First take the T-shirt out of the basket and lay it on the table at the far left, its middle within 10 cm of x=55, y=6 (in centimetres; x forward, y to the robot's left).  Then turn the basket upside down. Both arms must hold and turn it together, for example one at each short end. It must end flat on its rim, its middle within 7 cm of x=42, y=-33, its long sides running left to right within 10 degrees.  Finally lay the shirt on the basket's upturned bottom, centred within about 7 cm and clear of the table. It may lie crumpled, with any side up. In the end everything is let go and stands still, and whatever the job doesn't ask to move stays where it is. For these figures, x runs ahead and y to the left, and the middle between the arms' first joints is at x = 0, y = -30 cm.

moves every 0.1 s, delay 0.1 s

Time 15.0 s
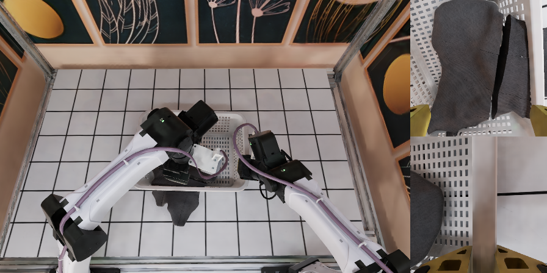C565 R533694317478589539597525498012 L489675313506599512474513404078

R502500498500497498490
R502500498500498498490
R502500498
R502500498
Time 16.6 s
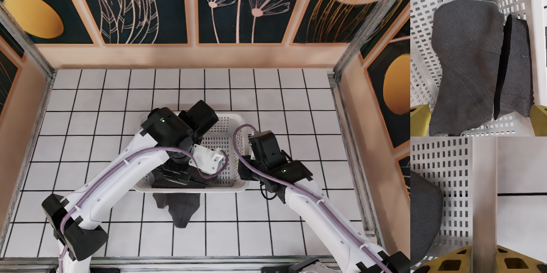C565 R533694317478589539597523500012 L490675313506599511474513404078

hold
L497513505499501501500
L494527510497502503500
L493541512496503504500
L494548515496503503500
L495542516498502502500
L499540513
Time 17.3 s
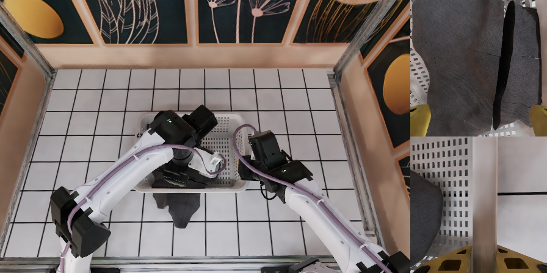C565 R533694317479590539597523500012 L488684313501600506472506404078

L502538511502502498500
L502531508502501498500
L502526509503501497500
L500524508503501498500
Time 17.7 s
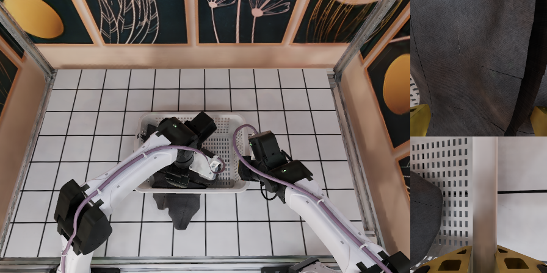C565 R533694316479590538597523500012 L487696315500600506471505404078

L498526506
L497526505
L497525506503500500500
L496523507504500500500
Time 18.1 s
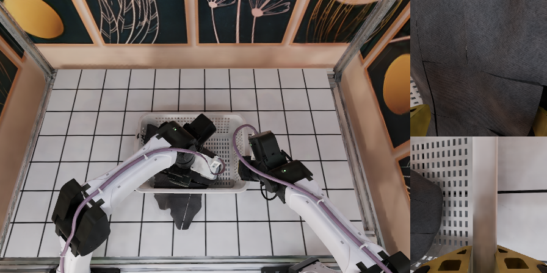C565 R533694316479590538597523500012 L489700317504599510471510405078

L495521508506500500500
L495520508506500501500
L495520509506500502500
L494520509506500502500
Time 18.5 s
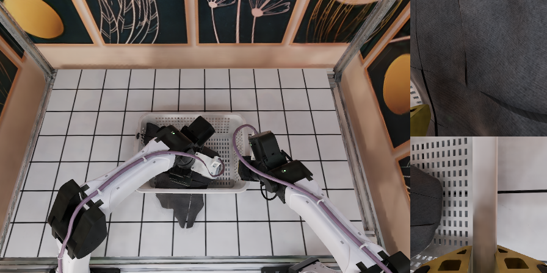C565 R533694316479590538597523500012 L490702319508599515472516406078

L493519508507500502500
L492516506505500503500
L491515504504500504500
L491514503502500505500
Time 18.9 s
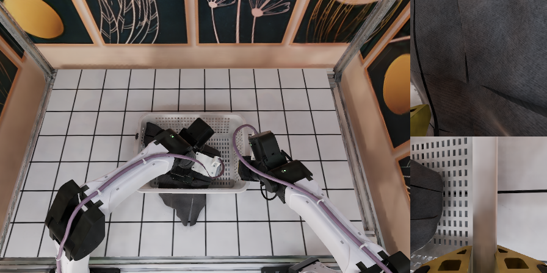C565 R533694316479590538597523500012 L491703321511598519472521406078

L490514501501500505500
L489514501501500505500
L489514501501500505500
L489514500501500505500
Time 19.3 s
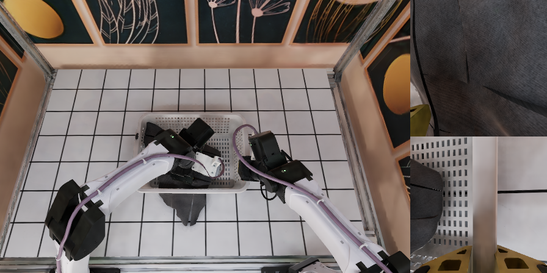C565 R533694316479590538597523500012 L491703321511597520472522406078

L490514500501500505500
L489514500501500505500
L489513500500500505460
L489513500500500505460
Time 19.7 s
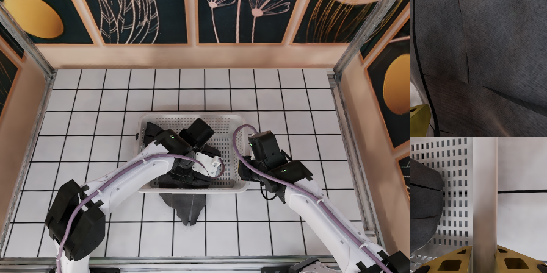C565 R533694316479590538597523500012 L491703322511597521473523407074

L488514498499500506460
L488515497499500506460
L489514497499500506460
L489514497499500506490
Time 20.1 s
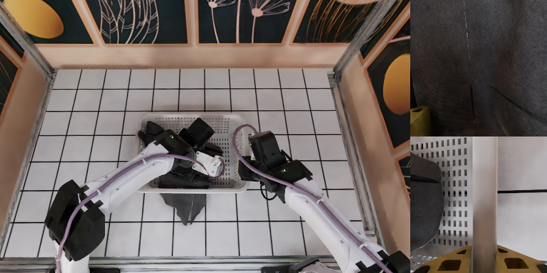C565 R533694316479590538597523499012 L492703322511597522473524407069

L488514497499500506490
L488514497499500505490
L488514497499500505490
L489514497499500506490
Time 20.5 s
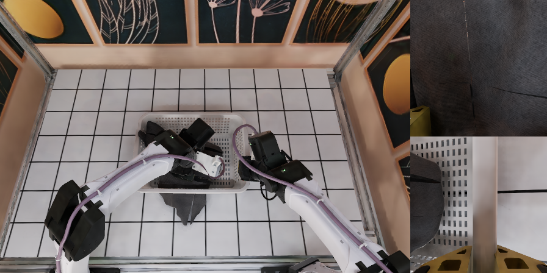C565 R533694316479590538597523499012 L492703322512597522473525407069

L488514497498500506490
L489514497498500506490
L489514497498500506490
L488514497498500506490
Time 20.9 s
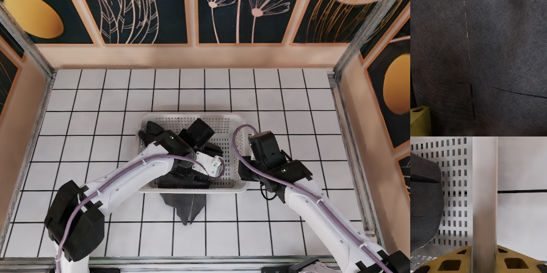C565 R533694316479590538597523499012 L492703322512597522473525407069

L488508497499500505490
L488502497499500505490
L488488496500500504490
L488473496501500503490
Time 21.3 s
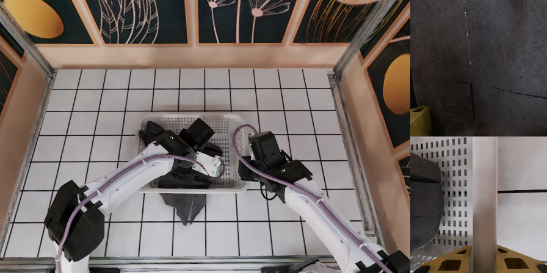C565 R533694316479590538597523499012 L492703322512597523473525407069

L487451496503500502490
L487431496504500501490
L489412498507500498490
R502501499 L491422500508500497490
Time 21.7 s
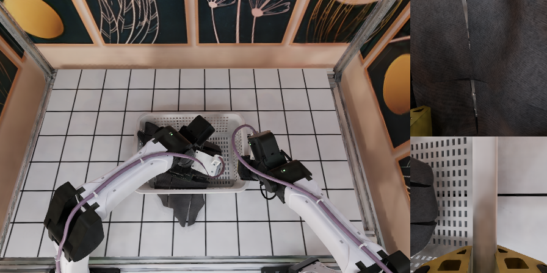C565 R533694317479589539597522502012 L491697321509598520472522407067

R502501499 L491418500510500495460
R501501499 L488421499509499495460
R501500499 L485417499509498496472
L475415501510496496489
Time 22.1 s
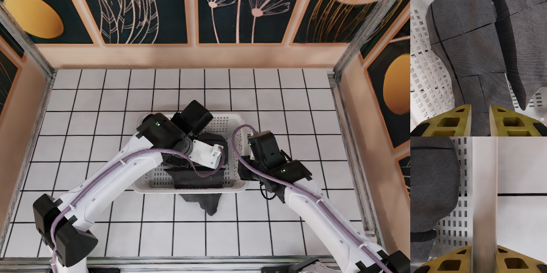C565 R533694317479590539597522501012 L491676322513596526473529408006

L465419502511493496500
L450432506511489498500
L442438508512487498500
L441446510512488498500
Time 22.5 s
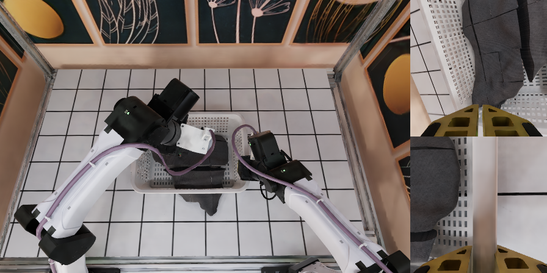C565 R533694317479590539597523501012 L484657325515593534480537409000

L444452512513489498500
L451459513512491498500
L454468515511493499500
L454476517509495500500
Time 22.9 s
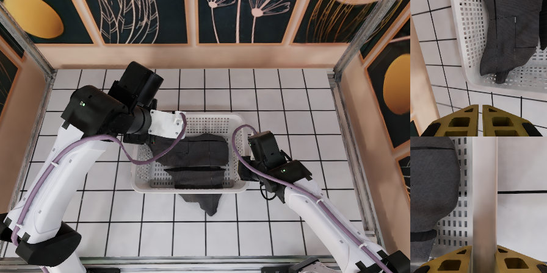C565 R533694316479590538597523500012 L468649329511590541491542410000

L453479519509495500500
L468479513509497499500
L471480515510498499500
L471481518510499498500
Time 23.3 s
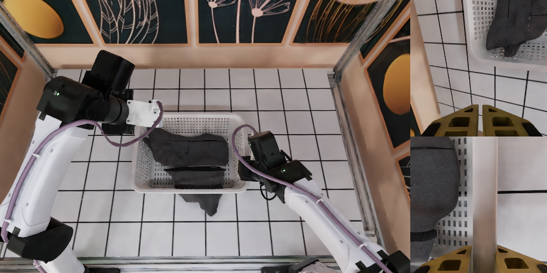C565 R533694316479590538597523500012 L455649335505591542496542409000

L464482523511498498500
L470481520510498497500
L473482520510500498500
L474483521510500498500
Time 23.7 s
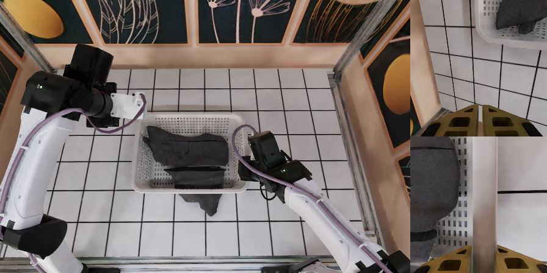C565 R533694316479590538597523500012 L444650340502590543499543410000

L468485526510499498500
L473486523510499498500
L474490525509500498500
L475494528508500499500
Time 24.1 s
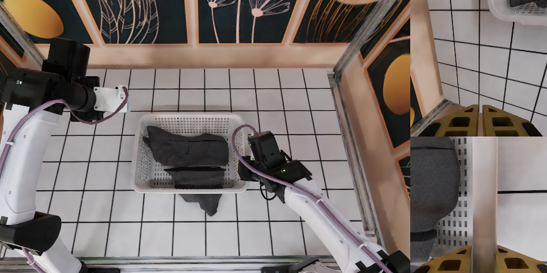C565 R533694316479590538597523500012 L434649344500589546501546411000

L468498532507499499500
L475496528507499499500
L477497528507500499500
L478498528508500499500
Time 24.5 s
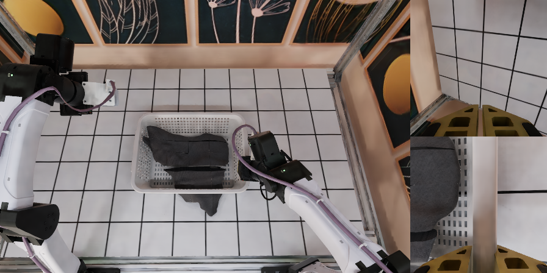C565 R533694316479590538597523500012 L424654350498590544504544410000

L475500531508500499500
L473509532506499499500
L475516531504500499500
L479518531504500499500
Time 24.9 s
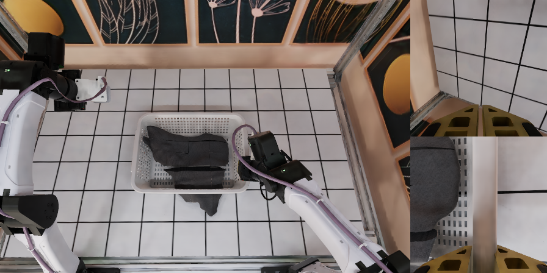C565 R533694316479590538597523500012 L416660356497591542506542410000

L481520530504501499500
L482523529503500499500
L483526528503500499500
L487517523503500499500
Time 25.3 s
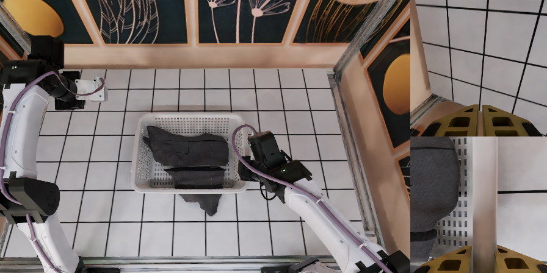C565 R533694316479590538597523500012 L410670361496592538507538408000

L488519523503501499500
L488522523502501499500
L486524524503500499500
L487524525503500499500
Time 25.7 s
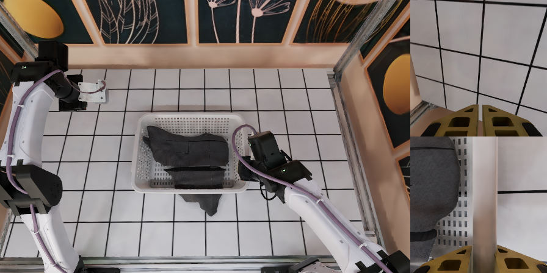C565 R533694316479590538597523500012 L407681365496594533507533406000

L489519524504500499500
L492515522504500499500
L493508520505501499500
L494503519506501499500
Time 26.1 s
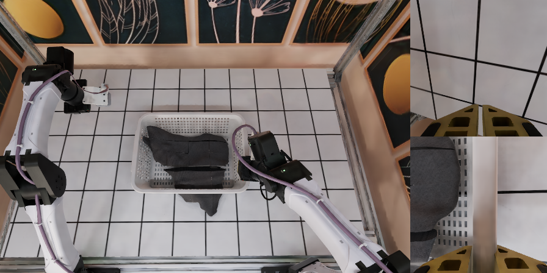C565 R533694316479590538597523500012 L405690368496596529508529405000

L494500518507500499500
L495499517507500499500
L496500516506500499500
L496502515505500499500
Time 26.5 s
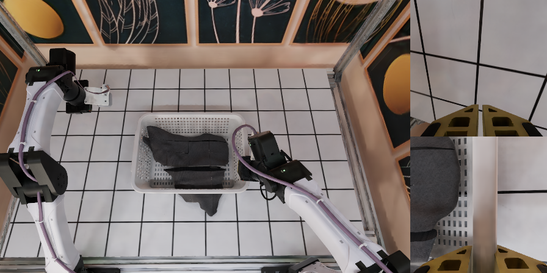C565 R533694316479590538597523500012 L404694370496596529508529405000

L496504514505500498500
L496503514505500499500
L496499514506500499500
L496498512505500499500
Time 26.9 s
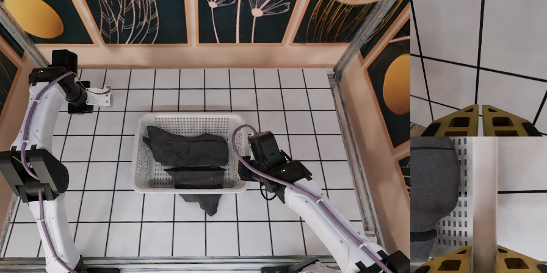C565 R533694316479590538597523500012 L404697371496596529508529405000

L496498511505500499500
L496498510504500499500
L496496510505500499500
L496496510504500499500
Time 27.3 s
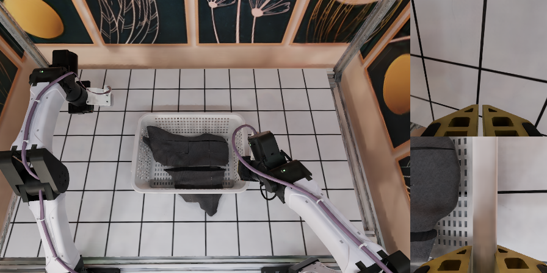C565 R533694316479590538597523500012 L404697371496596529508529405000

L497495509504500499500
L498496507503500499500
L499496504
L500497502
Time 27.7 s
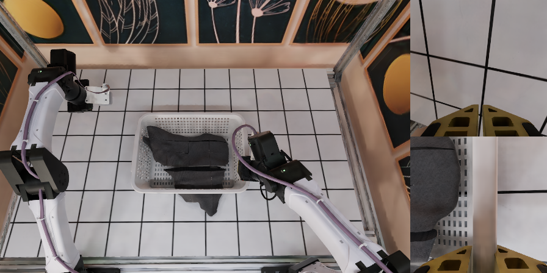C565 R533694316479590538597523500012 L403697373497595532508532406000

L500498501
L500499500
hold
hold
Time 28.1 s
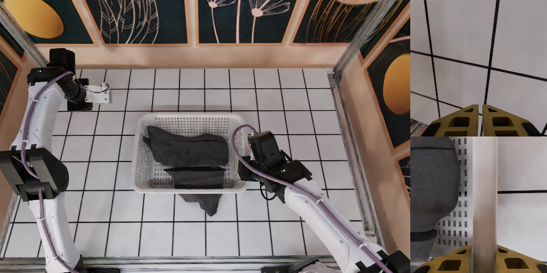C565 R533694316479590538597523500012 L403696374498594533508533406000

L506495495500500500540
L512491491500500500540
L523485483500500500540
L531475477500501500540
L538460476503501501540
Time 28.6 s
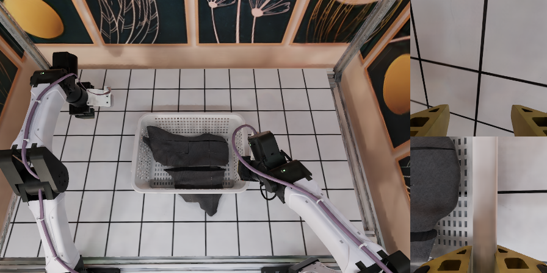C565 R533694316479590538597523500012 L405700371498596528508529404057

L540451478506500501527
L537453474505498501511
L534460472503497502500
L524471476501497502500
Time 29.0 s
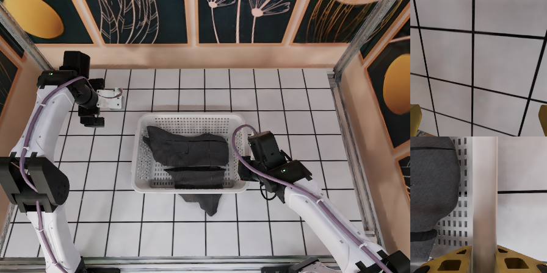C565 R533694316479590538597523500012 L418690366501595532504532405092

L524474474500497502500
L525475469499496503500
L529472464499496503500
L525473468499497503500
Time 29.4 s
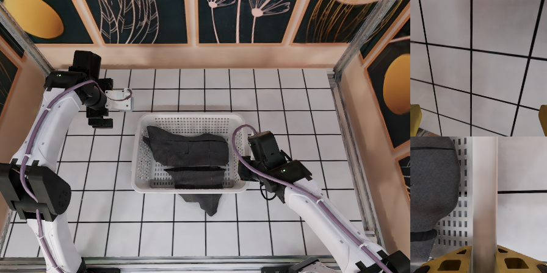C565 R533694316479590538597523500012 L425686363501594533504533406092

L525473467499497502500
L525476466499496502500
L528477462498496503500
L522479466499497503500
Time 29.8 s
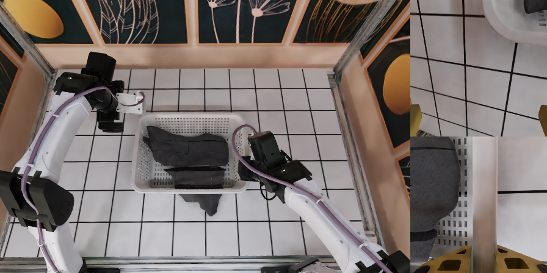C565 R533694316479590538597523500012 L437680356502594533503533406092

L524479466499497503500
L523481465499496503500
L527482462499496503500
L521483466499496503500
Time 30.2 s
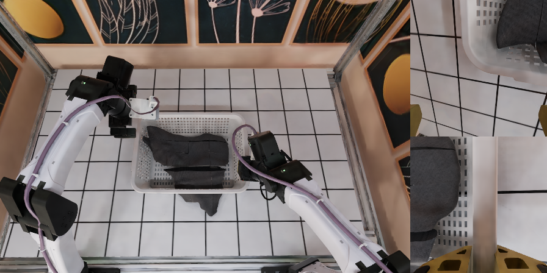C565 R533694316479590538597523500012 L448677350502595532502532405092

L522485466499496503500
L521486466499496503500
L525487465500496504500
L519486468500496503500
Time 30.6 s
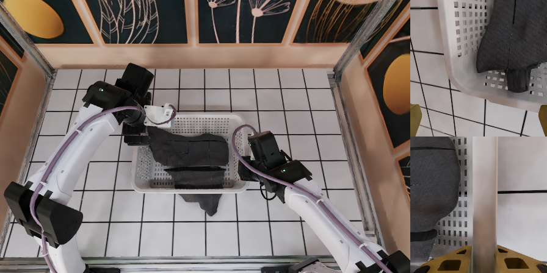C565 R533694316479590538597523500012 L459676343502595531502531405092

L520488468501496503500
L520489468501496503500
L524491467501496504500
L518491470501496503500
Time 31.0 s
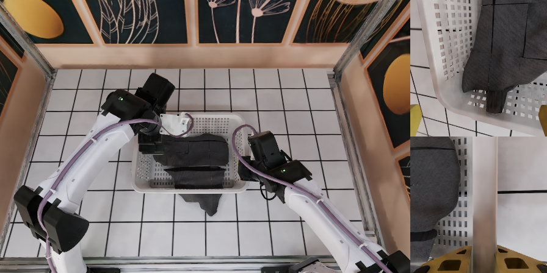C565 R533694316479590538597523500012 L469676336503595530501530405092

L519494471501496503500
L519497473501495503500
L523500471501496504500
L518500475500496504500
